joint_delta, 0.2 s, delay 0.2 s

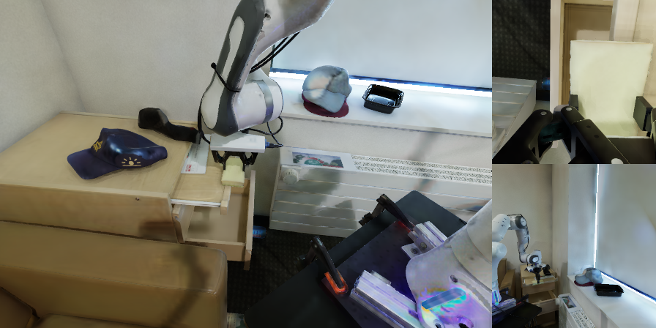R joints 21 41 -8 -122 15 162 33, 540 105 -26, 0 0 -100, 58 82 0, 57. Camera 66 411 477, 62 -45 -64, -55 -83 7

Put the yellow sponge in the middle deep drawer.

R495486502489504499494460
